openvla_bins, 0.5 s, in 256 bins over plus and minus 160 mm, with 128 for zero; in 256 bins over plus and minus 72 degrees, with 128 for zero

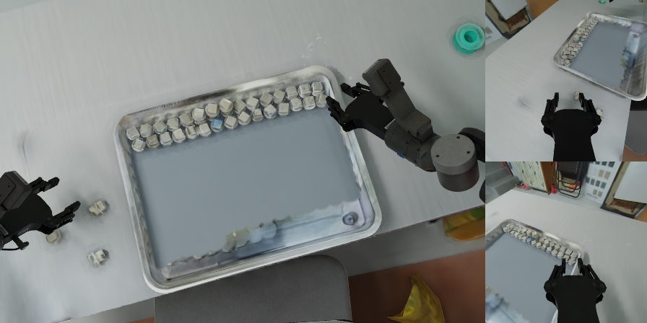R 170 -116 1063, -55 -47 69, 75 -65 15, 29. L -312 59 1046, 57 -39 73, 69 71 -16, 51. Camera 1134, 0 -22 -98

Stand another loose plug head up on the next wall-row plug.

172 127 116 128 132 145 102 110 160 142 127 131 145 175
